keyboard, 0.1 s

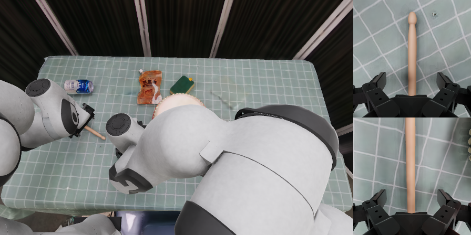R -147 830 169, 0 100 -4, 99 1 17, 85. L -385 830 294, 0 100 0, -51 0 -86, 85. Camera 856, 1 93 37, 100 -1 0

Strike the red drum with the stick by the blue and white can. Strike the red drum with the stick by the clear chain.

-
